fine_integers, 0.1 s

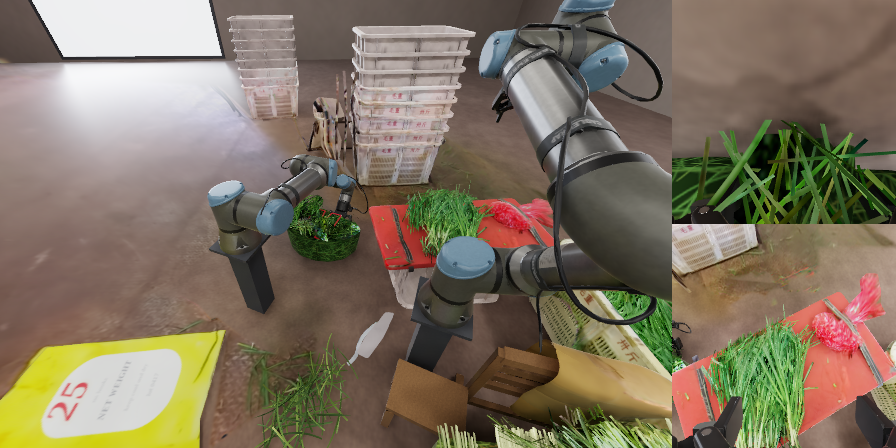R 367 -417 465, 48 1 -88, 0 -100 -1, 88. L 606 227 -350, -71 -1 -71, 1 -100 0, 88. Camera -533 -241 745, 70 29 -65, 38 -92 0
36733,-41736,46547,-30380,85,-7726,8759,60611,22708,-35003,28987,172,-11975,8760

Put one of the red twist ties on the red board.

36733,-41735,46550,-30380,86,-7726,8760,60611,22708,-35004,28937,158,-12055,5660
